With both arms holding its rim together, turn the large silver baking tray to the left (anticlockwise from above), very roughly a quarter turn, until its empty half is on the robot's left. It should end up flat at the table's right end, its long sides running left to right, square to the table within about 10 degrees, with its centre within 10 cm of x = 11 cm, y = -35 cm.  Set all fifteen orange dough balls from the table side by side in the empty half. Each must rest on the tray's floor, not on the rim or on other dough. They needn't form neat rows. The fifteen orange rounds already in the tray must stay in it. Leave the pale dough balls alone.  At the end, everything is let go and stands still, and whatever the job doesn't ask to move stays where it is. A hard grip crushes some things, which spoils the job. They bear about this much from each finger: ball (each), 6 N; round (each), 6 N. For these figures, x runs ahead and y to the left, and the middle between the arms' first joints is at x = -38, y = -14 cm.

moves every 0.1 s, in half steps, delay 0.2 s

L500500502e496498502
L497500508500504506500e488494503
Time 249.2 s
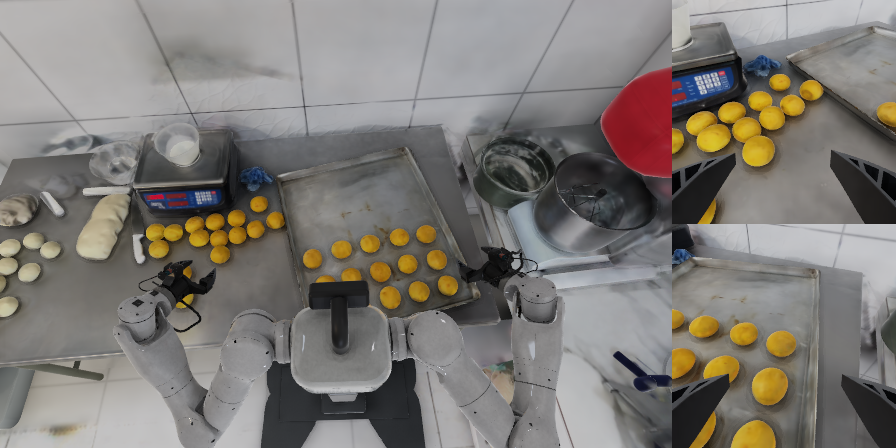C561 R592753360467557575591497542089e590723238 L386752354526558578594503467090e405756248

L497498518499510514500e473486508
L494498530500516520500e461478513
L495498540500520524500e450470518
L496496548500524528500e440460524
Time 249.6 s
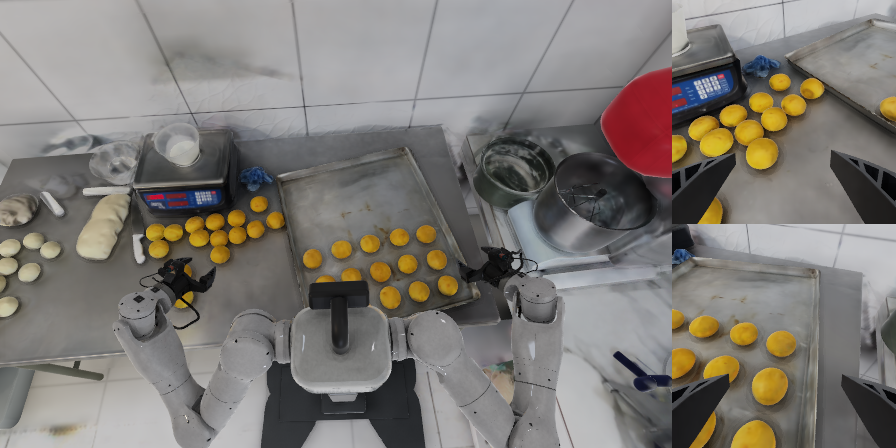C561 R592753360467557575591497542089e590723238 L385751358525559576591511461090e400753250

L500494556499530534500e433452531
L507496565499534538500e429444541
L513496571501538540500e428436547
L522498576501542542500e430428555
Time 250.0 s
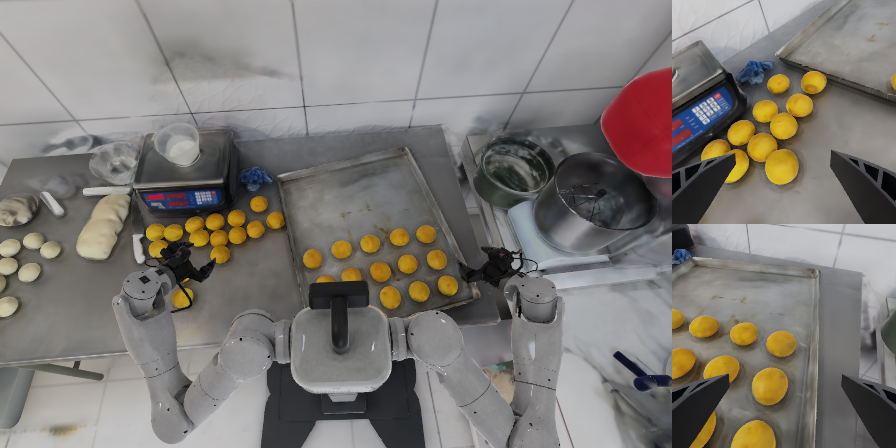C561 R592753360467557575591497542089e590723238 L385750367526564572579529446090e390746255

L530502580501544542500e433420565
L542506583501548542500e440414576
L552512580501552542500e450410584
L565518575499556542500e459406591
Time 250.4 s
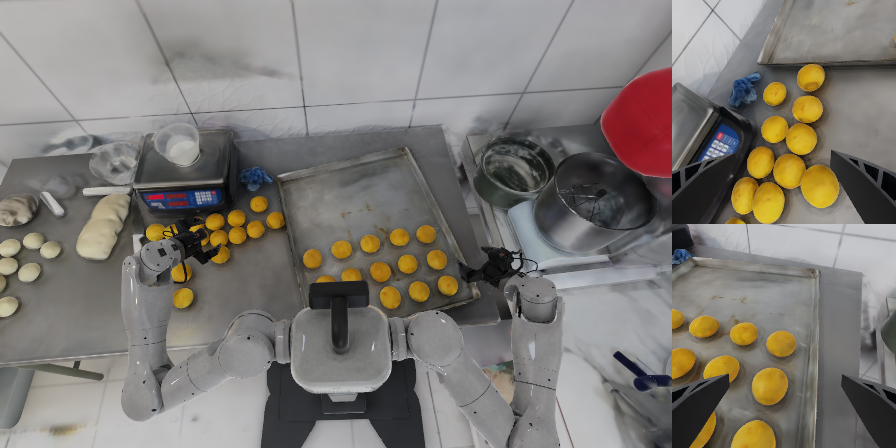C561 R592753360467557575591497542089e590723238 L390750384527570566548550428090e377731267

L573526570499556540500e473404598
L580532562499558538500e484404603
L585544548495560536500e498408606
L589556537491560533500e512412609
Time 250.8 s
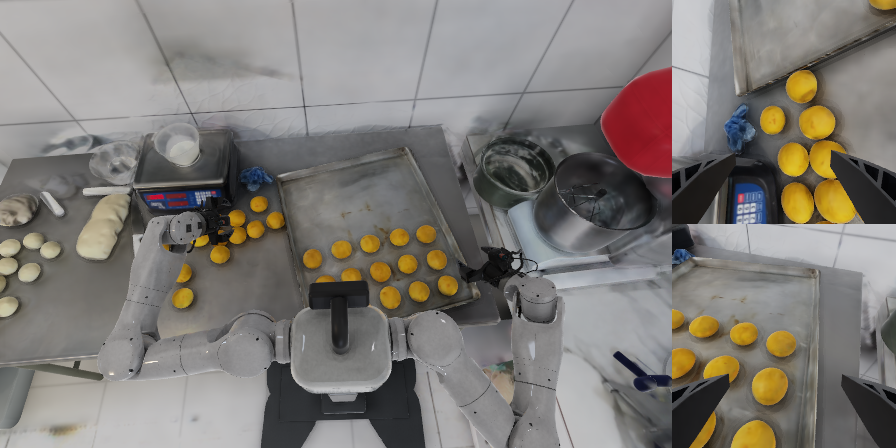C561 R592753360467557575591497542089e590723238 L405753401530578555494559419090e370711288

L584550526492560531500e526414606
L579546518492560529500e538420603
L574554506490556525500e547430598
L567558493488552523500e555438590
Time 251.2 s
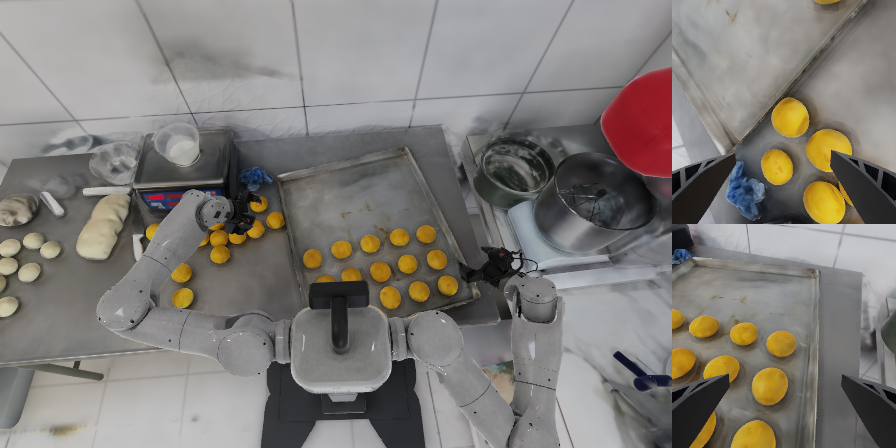C561 R592753360467557575591497542089e590723238 L423764406533587536448549430090e374694308

L559554484486550523500e562446585
L550550480484548521500e564454577
L542546477485542519500e565462569
L532542476487536517500e564470559
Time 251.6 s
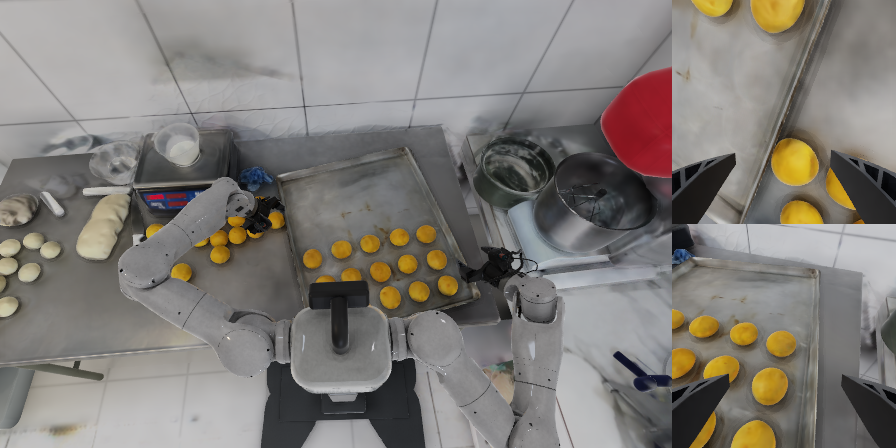C561 R592753360467557575591497542089e590723238 L435773404530594518422535448090e383684324

L526534476487532515500e559476549
L520528479487526513500e553482540
L515522483489520509500e544486531
L511516487494514506500e531490520
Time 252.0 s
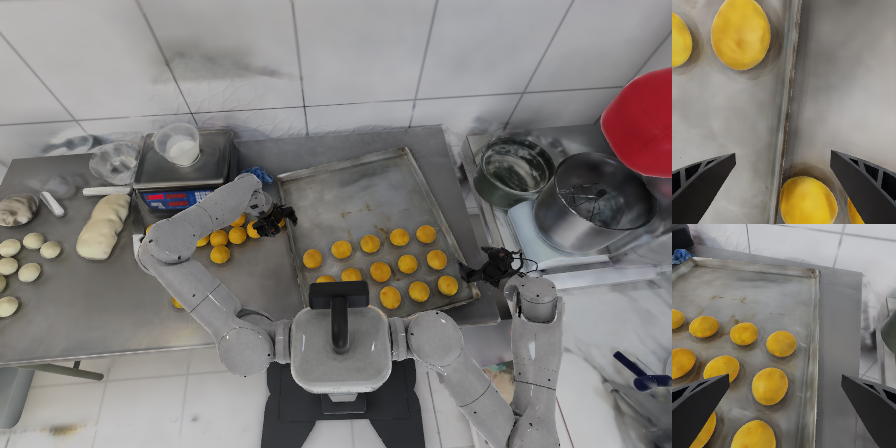C561 R592753360467557575591497542089e590723238 L441781399523597502408522467090e395678335

L505508492496508504500e517496511
L500504498e508498505
hold
hold
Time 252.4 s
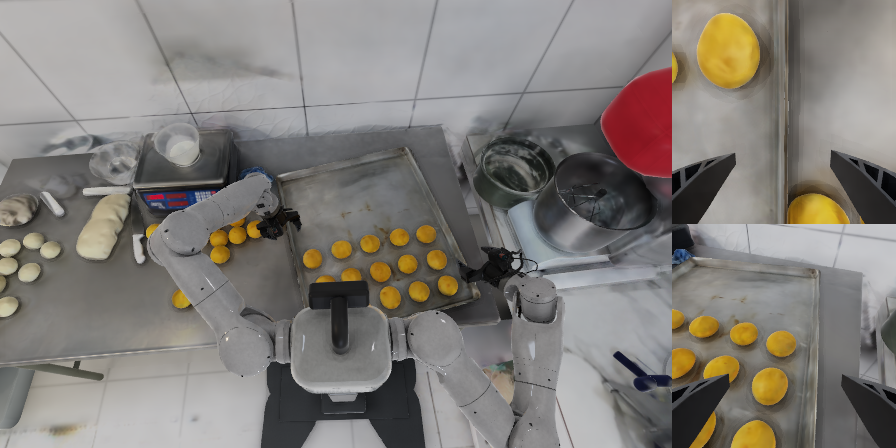C561 R592753360467557575591497542089e590723238 L443783397519598496405517475090e400676339

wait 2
R500502500500498498500e502496500
R502508498499494490500e504482500
R502518496498488480500e510464501
R500524496496480472500e514446503
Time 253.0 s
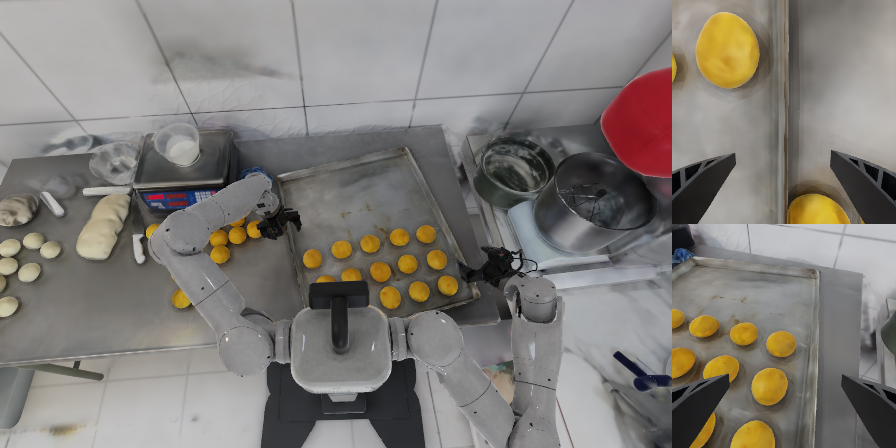C561 R592753360467558575590496543089e590722238 L443783397519598495405517475090e401676339

R492532493494474467500e517432509
R485540489495466464500e519422515
R473548482493456463500e522418524
R464554475490448467500e523416536
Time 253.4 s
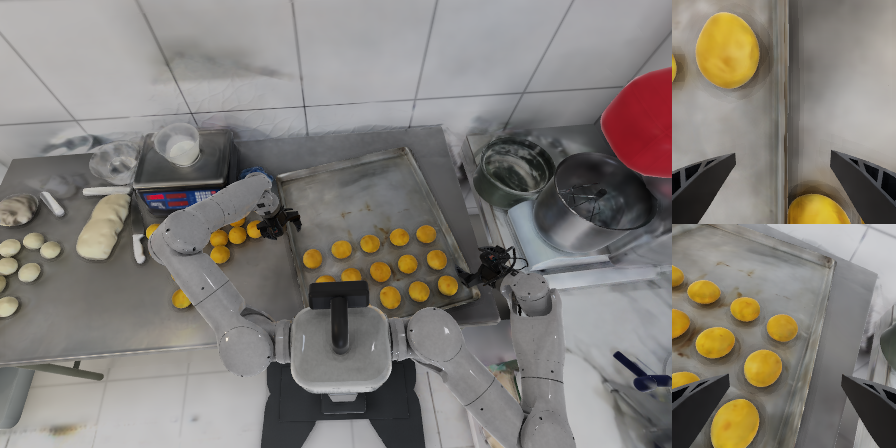C561 R592758359469566569580478557089e593711239 L443783397519598495405517475090e401676339

R452558466488442471500e525416546
R441562453488438477500e522420552
R432562441487434485500e522428558
R429560428484434493500e521438564
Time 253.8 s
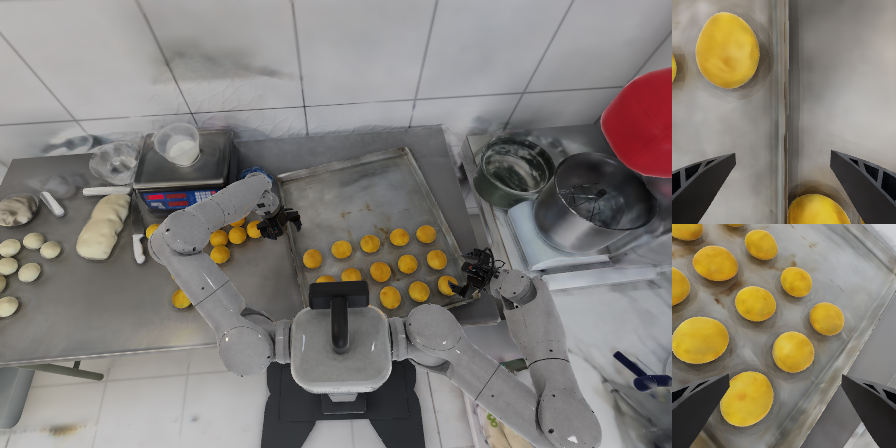C561 R584769353463577551545467583089e597694247 L443783397519598495405517475090e401676339

R432554421484438499500e519448564
R436544415484444505500e516460559
R444534418483450507500e514470555
R455524428485460507500e511478547
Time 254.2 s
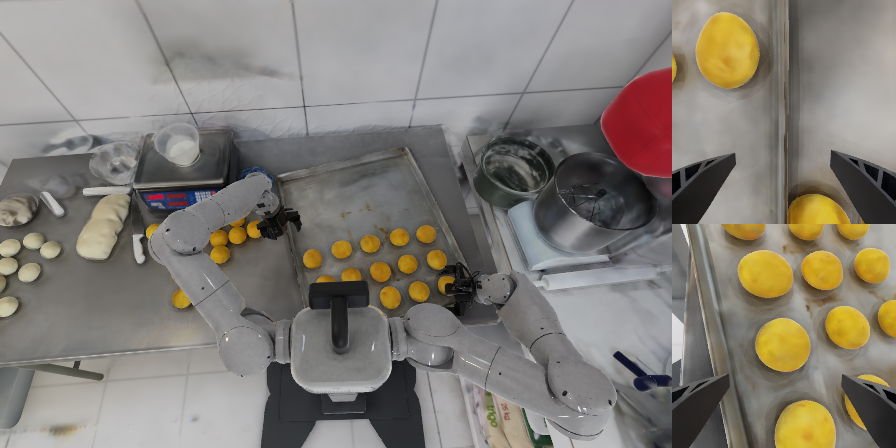C561 R570781339449583522501474597089e601682259 L443783397519598495405517475090e401676339

R466516443489470507500e507486535
R479508464494482506500e504492520
R491504485498494504500e501498508
R496502498
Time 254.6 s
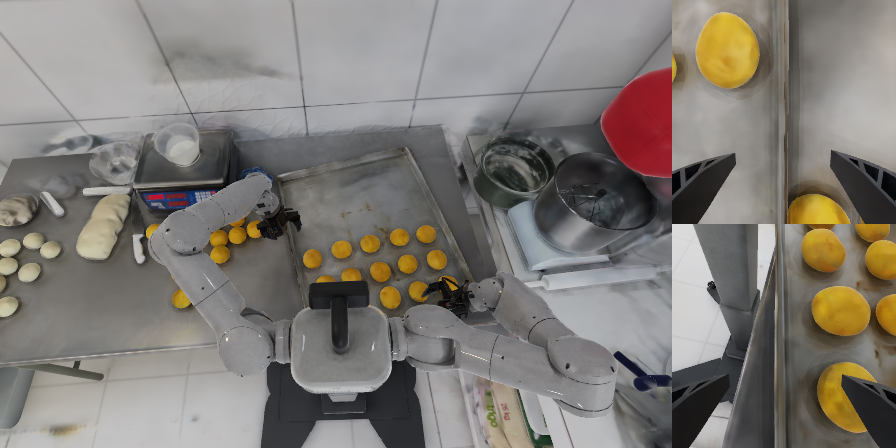C561 R562785325442581501476482596089e603678267 L443783397519598495405517475090e401676339

hold
hold
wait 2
R494508500500500500460 L502510500500502500460
R486516499498500500460 L504520500502502500460
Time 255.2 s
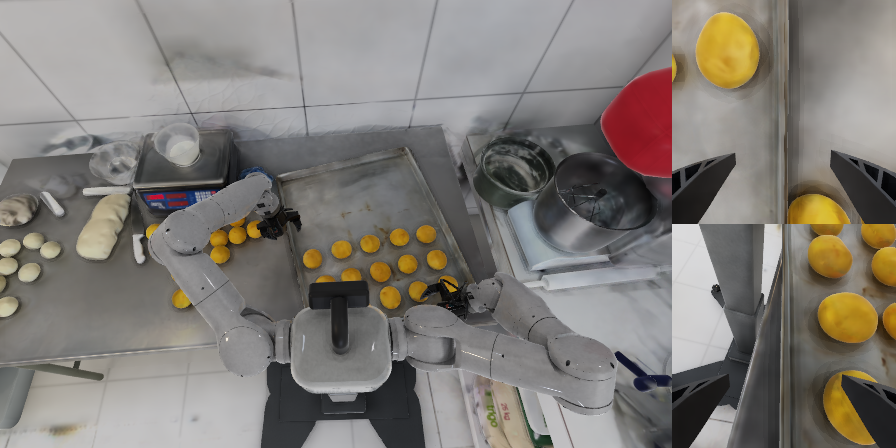C561 R561785325441581499475482595089e603678268 L443783397519598495405517475090e401676339

R480518497498500500460 L506522498502502500460
R484512497500498500474 L506516498500500500475
R486510497500498502487 L504516500500500500487
R488512499 L504516502
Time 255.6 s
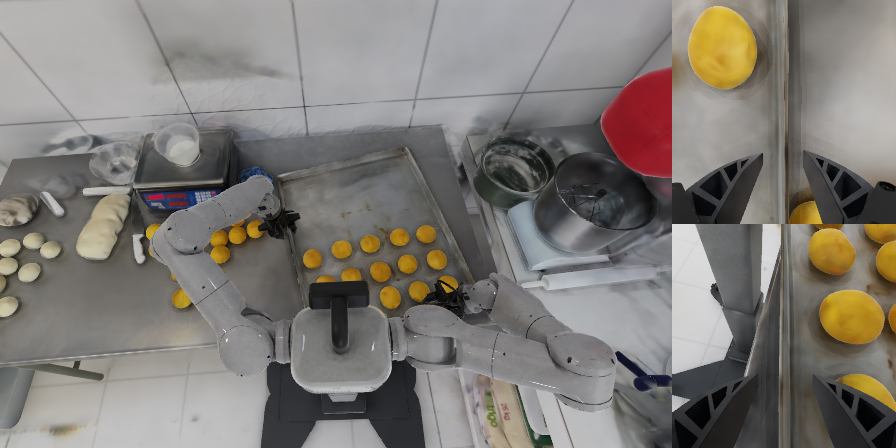C561 R559788325441581499475483595035e605679269 L444787396519598496405517476035e401678340

R488514497 L502516500
R488512497 L502514500
R488510497 L504514502
R490508497 L504512502
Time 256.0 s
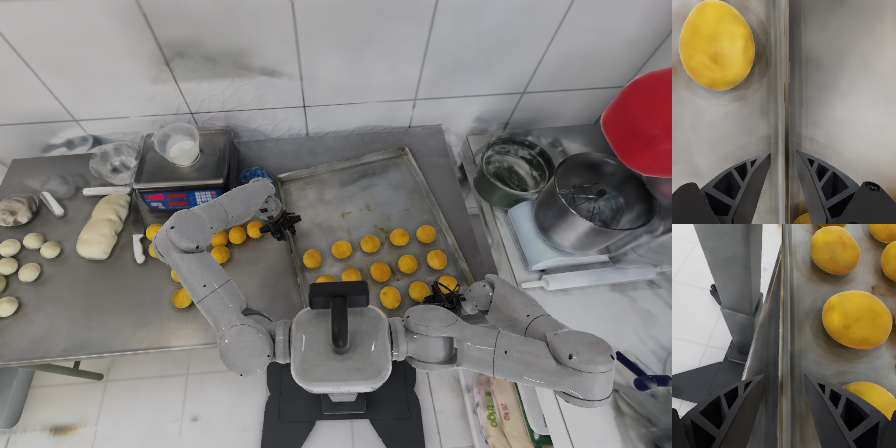C561 R557791325441581499475483595031e606681271 L445790396519598496405518476031e401679341

R490508497 L502510502
R492506499 L502508502
R492506499 L502506502
R494506498 L502506502
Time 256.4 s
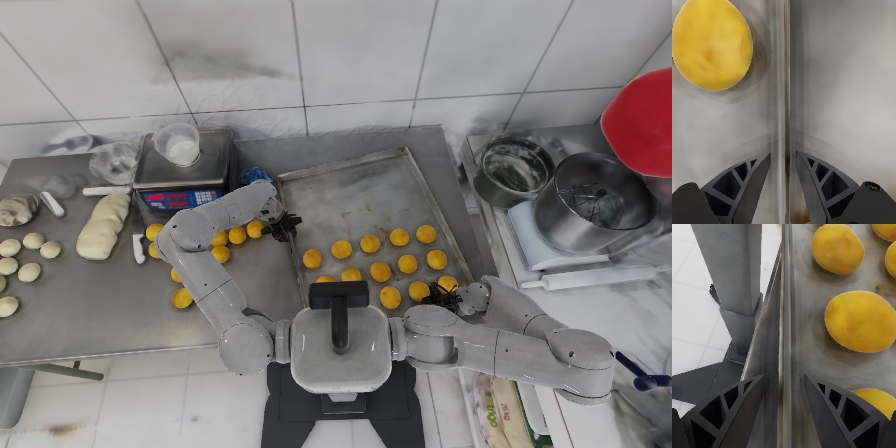C561 R556792325441581499475483595031e607682272 L445792396519598495405518476031e402680342

R494506498 L502508502
R494506498 L502508502
R494506498 L500506502
R494504498 L500504502
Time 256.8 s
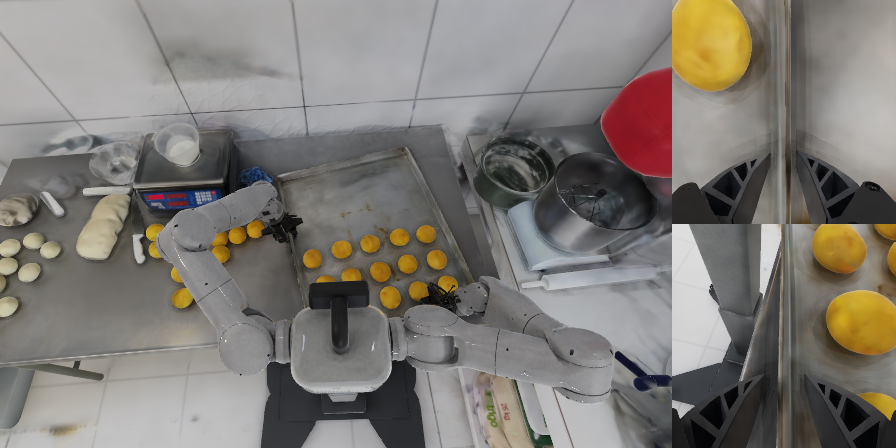C561 R555794325441581499475483595031e608683273 L446794396519598496405518476031e402681343

R494504500 L502504502
R494504500 L502504502
R494504498 L502506502
R496504498 L500506502
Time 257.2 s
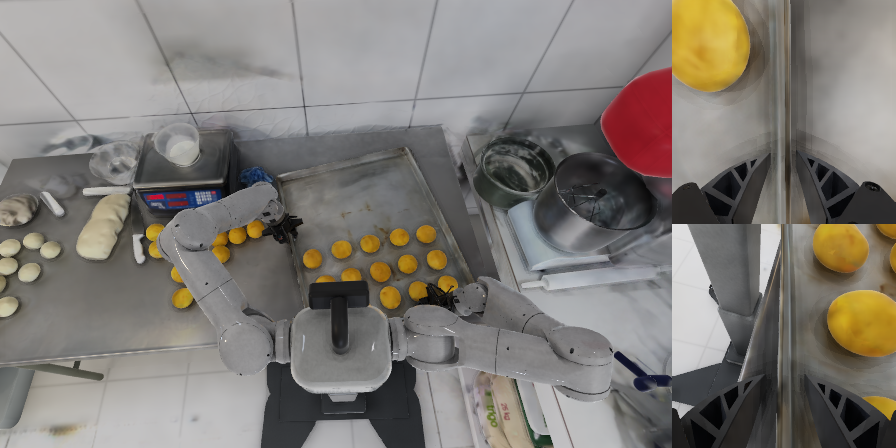C561 R554795325441581499475483595031e608684273 L446795396519598495405518476031e402682343

R494504498 L500504502
R494504498 L502504502
R494504498 L502504502
R496504498 L502504502
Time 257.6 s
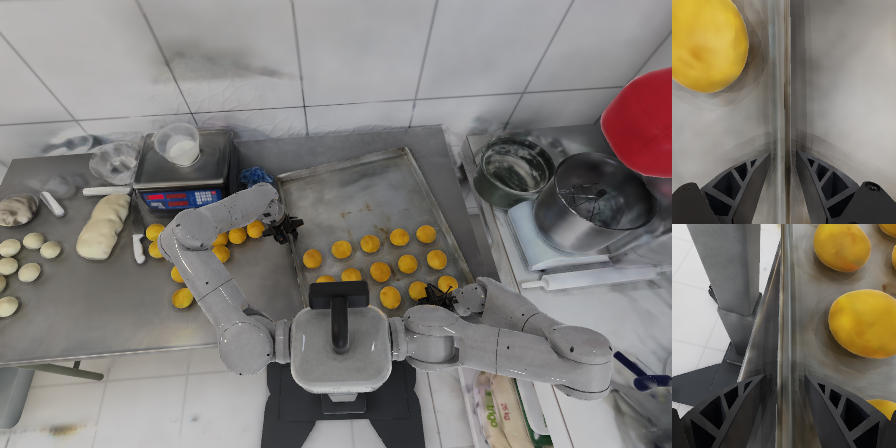C561 R553796325441581499475483595031e608684274 L446796396519598495405518476031e402682344

R496502500 L500504502
R498502500500500500469 L500502502500500502469
R498500500500500500469 L500500502500500502469
R498500498500500500483 L502500502502500500483
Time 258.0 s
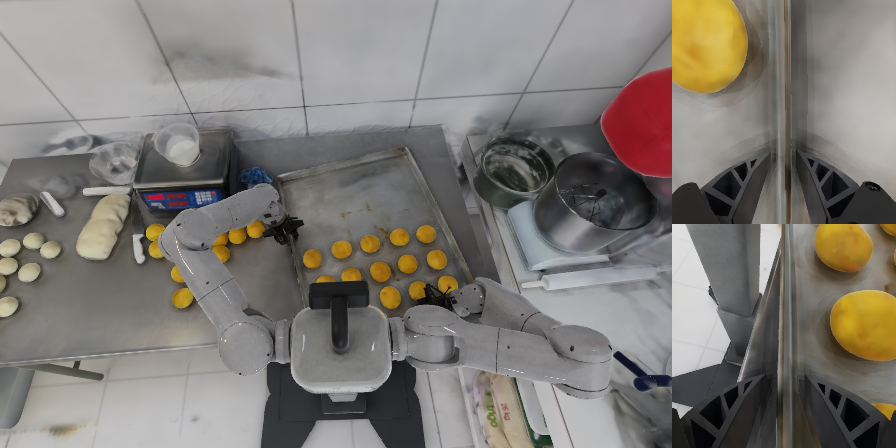C561 R553796325441581499475483595024e609685274 L446797396519598495405517476024e403683344

R498500498500500500493 L498500502502500500493
R498500498500500500493 L498500502500500500493
R498500498498500500493 L498500502500500500493
hold
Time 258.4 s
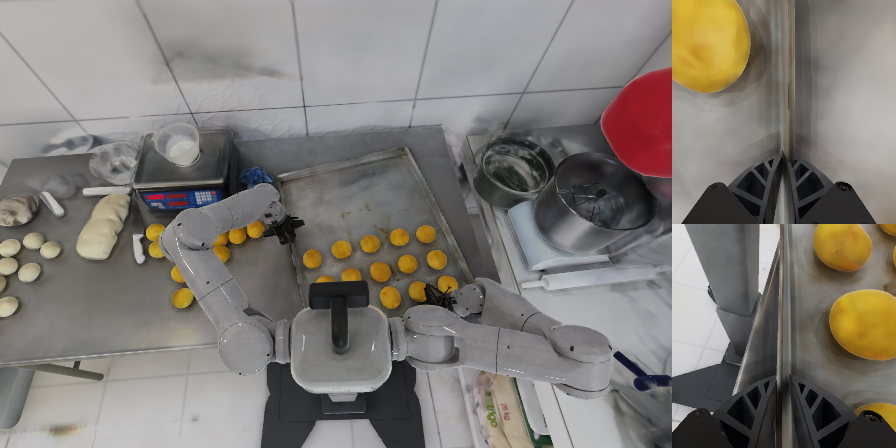C561 R553796325441581499475482595008e609685274 L447797396519598495405518476008e403683344

hold
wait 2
R505496508500498500493 L498496504500498502493
R511494519500496500493 L500492506500496502493
R516492527500494502492 L499488508500494504493
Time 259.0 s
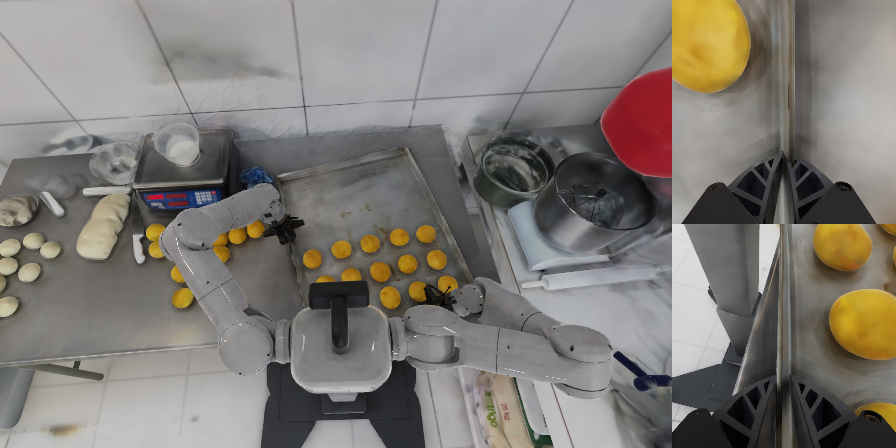C561 R553796325441581499475483595008e609685275 L447797396519598495405518476008e403683344

R514492529502494502492 L499486510502494504493
R514490529 L499482512
R514488529502496502492 L501478510502496504493
R518488531502494500492 L501474510500494504493
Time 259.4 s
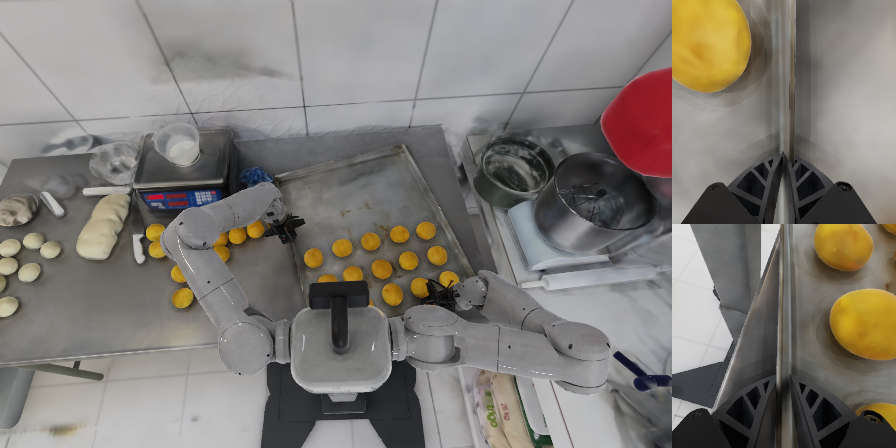C561 R556796328441580496472484595008e610687277 L447796396518598495405516472008e404682344

R518490531 L503476510500494504493
R518490529504496498492 L505474510502494504493
R520488530504496498492 L507472509502496504493
R520486530504496496492 L507468509502496504493
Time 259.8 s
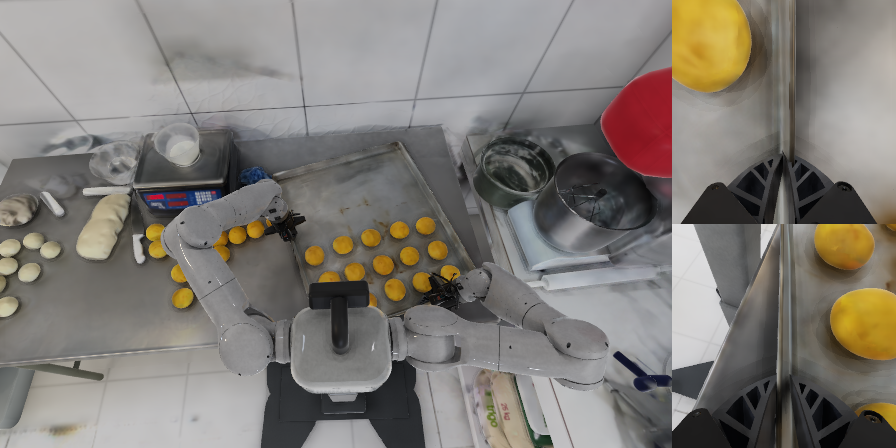C561 R559794332441580494469485594008e611690278 L447792396515599494406513468008e405680344

R520488530504496496492 L507470509502496504493
R522488530504498494492 L509470509502496504493
R524488530504498494492 L512468507500494504493
R524488530505498492492 L512466505500494504492
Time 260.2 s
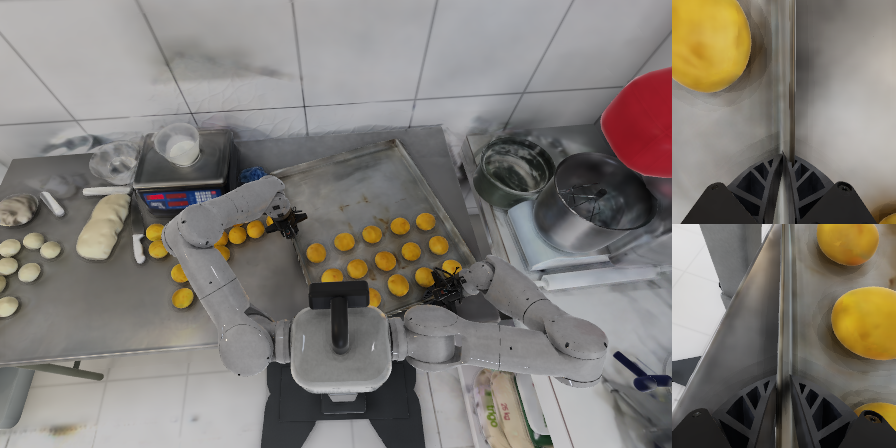C561 R562793336443582492465484592008e612691280 L449788397513599494407510465008e407677344

R522488528507498492492 L512468507
R524490528507498490492 L514470505502496502492
R528490528507498488493 L516472503502494502492
R528490528507498488493 L518472503502496502492
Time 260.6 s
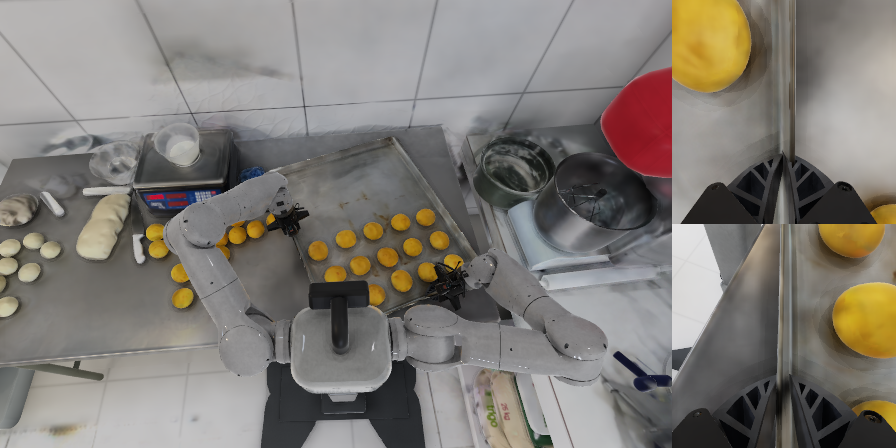C561 R566791340447584493462484591008e612692280 L450784396510599493408506461008e409674344

R526490526507498488493 L516472503502496502492
R528492526509498487493 L518476501502496502492
R528494526509498485493 L518480499502494500492
R530496526509498483493 L518482499502494500492
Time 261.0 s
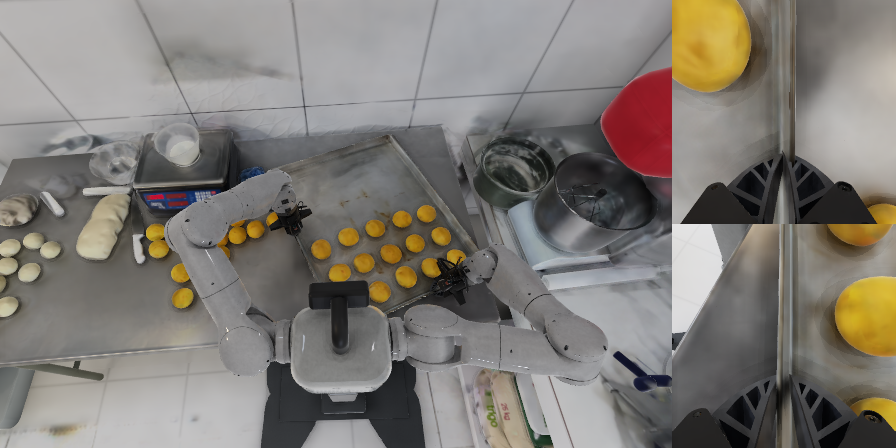C561 R570790344454588494459484590008e612692280 L452781395508599493410504457008e411672343

R526496524509498485493 L518484499
R526496522509498483493 L518486497502496498492
R530498522511498481493 L521488494502494498492
R530496522511498481493 L521488494502494498492
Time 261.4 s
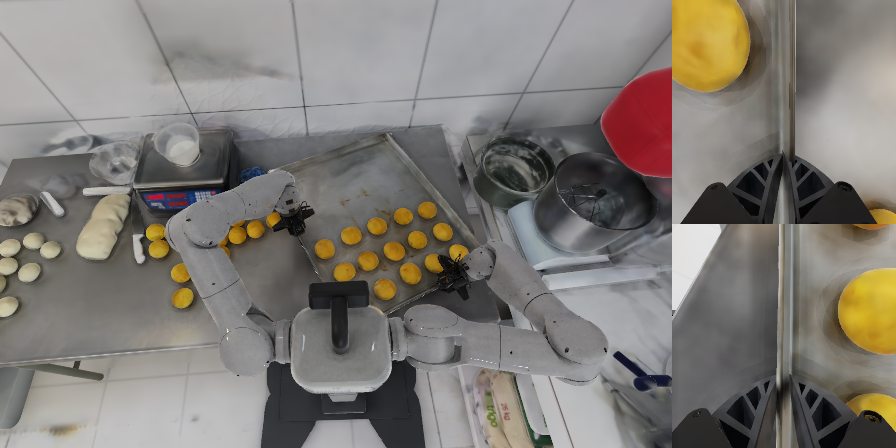C561 R575790348464593498455484588008e612692280 L454780394507600493411503454008e412671343

R527496520509500485493 L520488496502496498492
R527496520511500485493 L521488494502494498492
R530496522513498481493 L523488492502494498492
R531496520511498481493 L523488492502494498492
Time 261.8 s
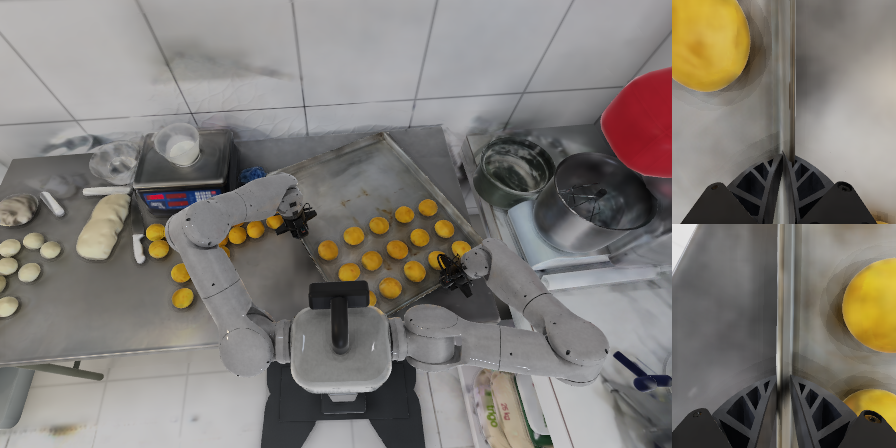C561 R580790351475597504452484586008e612692280 L457780391507600494414503450008e413670342

R525496518509498485493 L521488494
R527496518511498485493 L523488492502496498492
R531496520511498485493 L525488488500494498492
R531496518511498485493 L527490486500494498492
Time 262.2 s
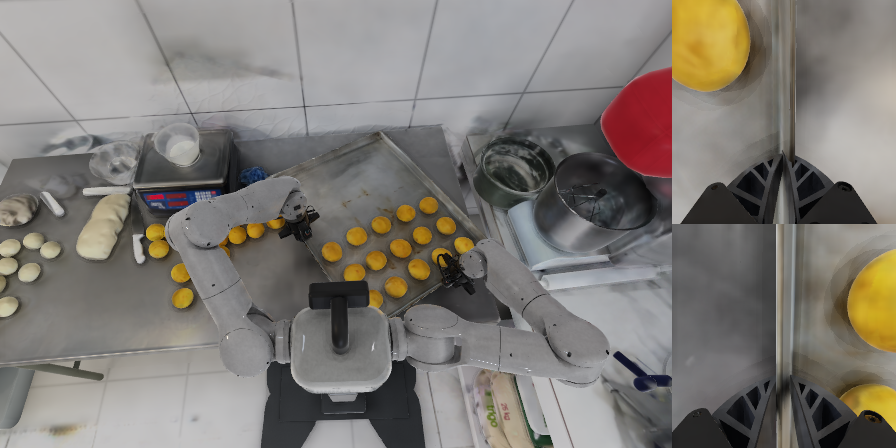C561 R585790355488599512447484583008e612691279 L460780388508600494416503445008e414668342

R527496516511498485493 L525490488502494498492
R527496514509496487493 L525490486502494498492
R529496516509496489493 L525490484502494498492
R529496516511496489493 L527490482502494498492
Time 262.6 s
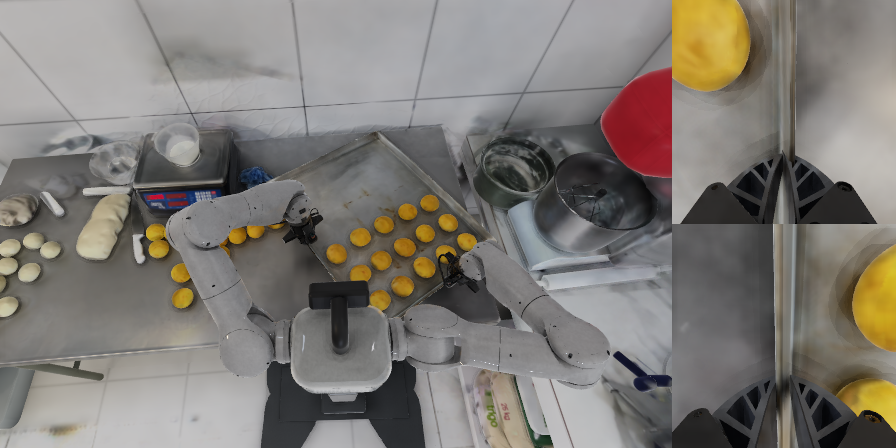C561 R590790357497598517444484581008e611690278 L463780385508600494419503442008e414667342

R529496516509496489493 L527490484500494498492
R527496514507496492493 L527490484500494498492
R527496516506496494493 L527490482502494498492
R529496516504494494493 L530490480502494498492
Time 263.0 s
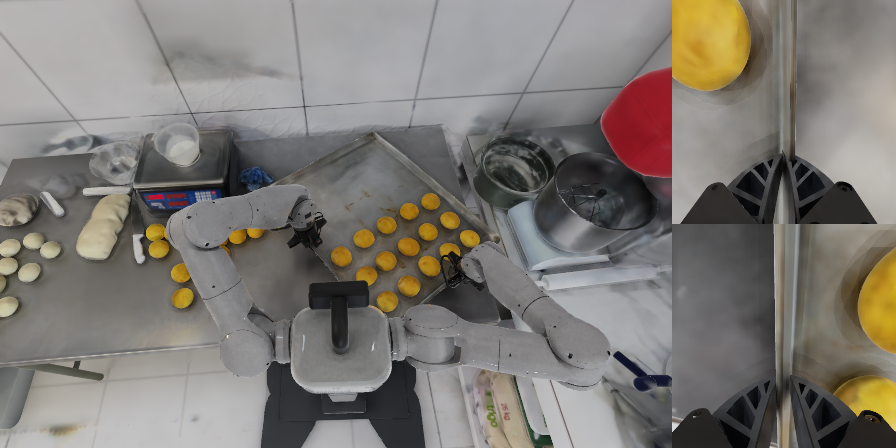C561 R595789360504597523439484578008e611689278 L467780382508600495422503437008e415666341

R527496516504494496493 L527490482500496496492
R525494516502496498493 L527490482500494496492
R525492516502494498493 L528488480500494496493
R527488518502494498493 L528488480500494498493
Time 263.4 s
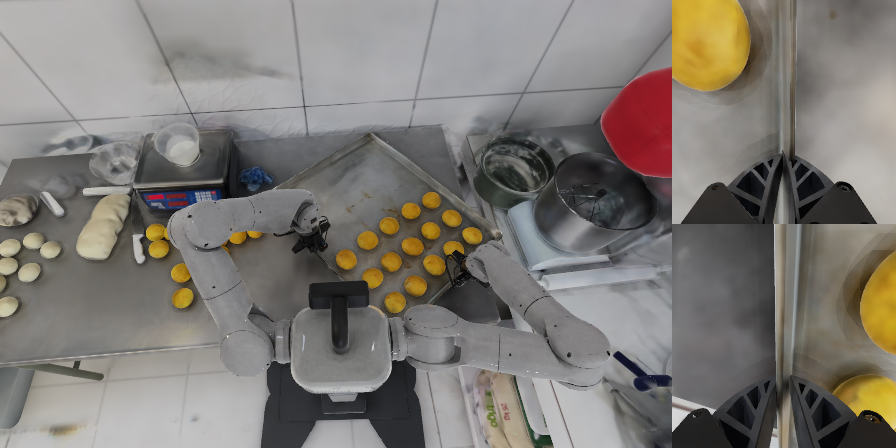C561 R600789362506597525436484575008e611689278 L471779377508600495425503434008e416665341

R525488518502494498493 L525490482500494498493
R522484522502494498493 L526490480500494498493
R522480524502492498493 L526490478498494496493
R522478526502492498492 L526490476498494496493
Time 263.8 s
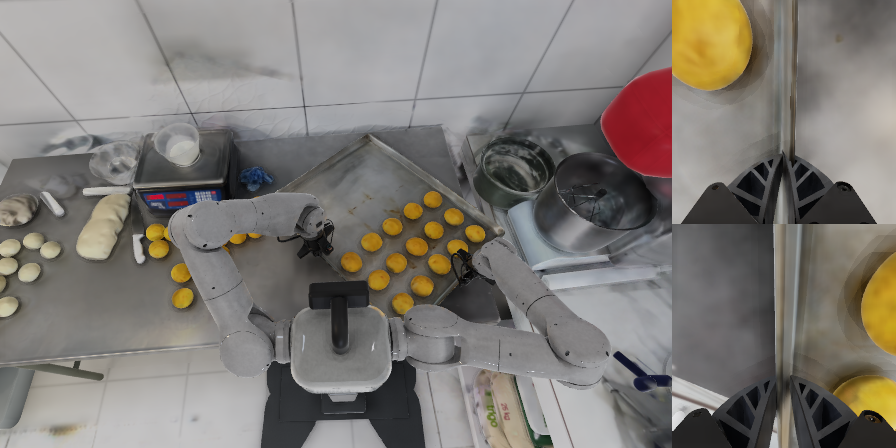C561 R605789364505597524432486572008e611689278 L475778373509600496429503430008e417664340

R520478524504494498492 L524490478498494498493
R518476525504494498492 L522490476498494498493
R520474528502492498492 L524490476498492496493
R520472530502492498492 L524488474498492496493
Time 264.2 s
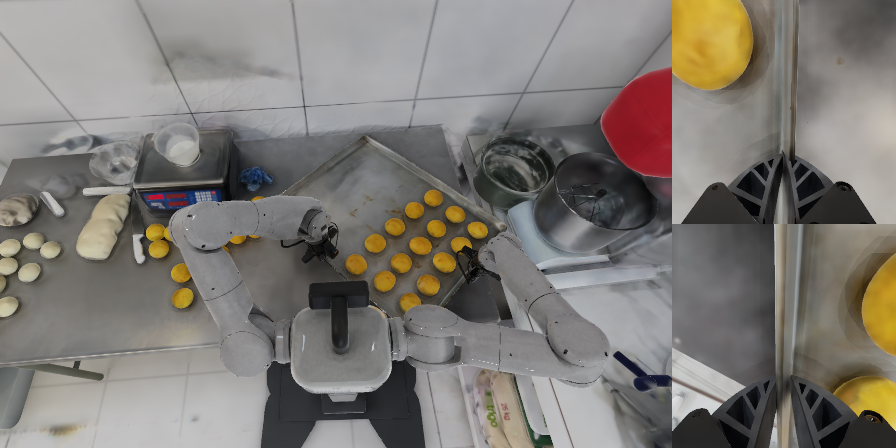C561 R609787366505597523428487568008e612690279 L478777369510599496433504426008e418663340

R516474527504492498492 L522488476498494496493
R514474527504492498492 L522488476498494496493
R516472529504492498492 L524488476498492496493
R516472533504492498492 L524488476498492496493
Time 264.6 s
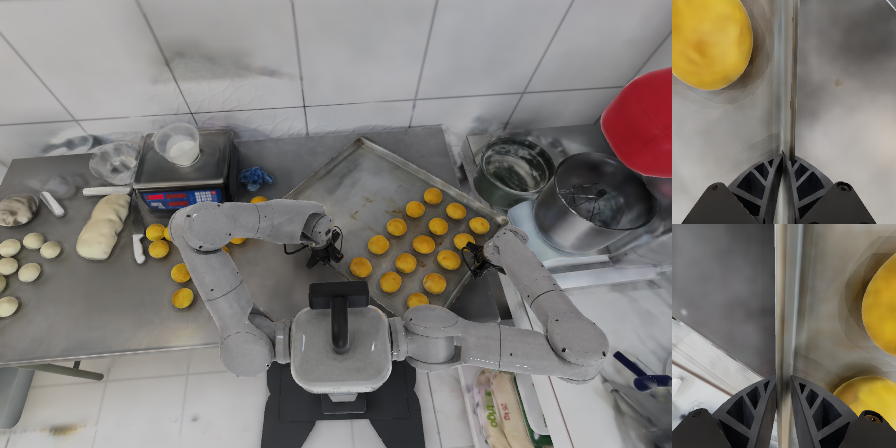C561 R612784369505597522423489563008e612692281 L482776364512599495438504422008e418662339

R514472531504492498492 L522488478498492496493
R510474533504492498492 L522490476498492496493
R510474533504490498492 L522490474498492496493
R509476535504490500492 L522490472498492496493
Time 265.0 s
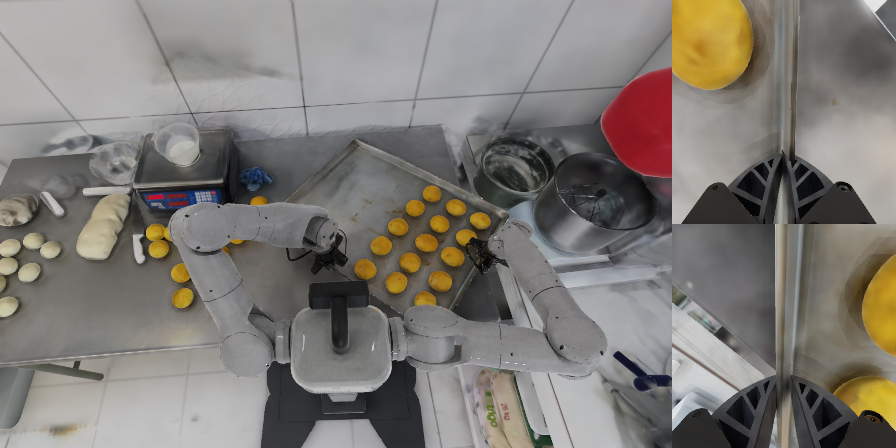C561 R615782372505598521420491559008e613693283 L485775360513599496443504418008e418662338

R507476535504492500492 L522490476498492496493
R505480536506492500492 L522492476498492496493
R505482538506490500492 L522494474498490498493
R503482538504488500492 L524494472498490498493
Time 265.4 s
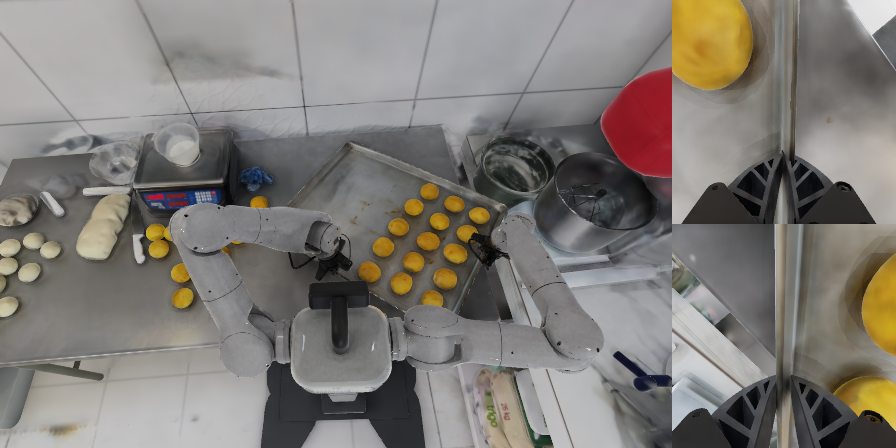C561 R617780377504598521416492554008e614697286 L488774356515599496448504415008e418661338

R503482538506490500492 L522496474498492498493
R499484540506490502492 L522496474498492498493
R499484542506490502492 L522496474498490498493
R497482544506490502492 L522498474498490498493
